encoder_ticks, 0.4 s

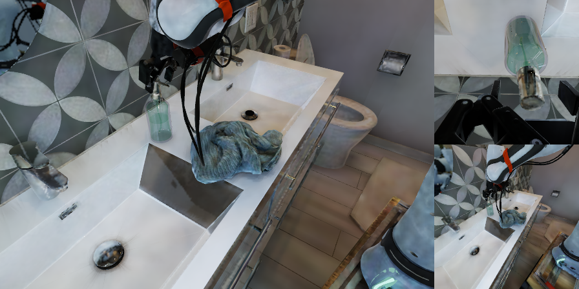R joints 21 7 -4 -112 -1 141 2, 642 204 183, 34 10 -94, -30 95 -1, 67. Camera 61 493 518, 58 -49 -65, -64 -77 1
2288,2123,2006,770,2032,3653,2068,67

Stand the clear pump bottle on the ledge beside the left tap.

2287,2154,2007,768,2035,3699,2068,67
